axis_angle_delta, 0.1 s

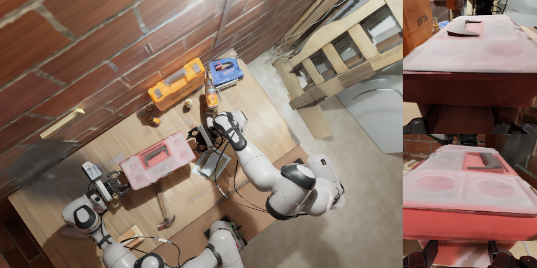R 523 120 106, 17 91 -38, 98 -16 7, 66. L 588 477 113, -4 -92 -39, -100 6 -2, 66. Camera 449 85 1373, 6 -5 -100, -61 -79 0

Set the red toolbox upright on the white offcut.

right position: 0.0 2.2 2.8; rotation: 0.92 -0.14 0.37 3.3; gripper: 6.5
left position: -0.3 -2.1 2.7; rotation: -0.82 0.43 -0.38 3.9; gripper: 6.6
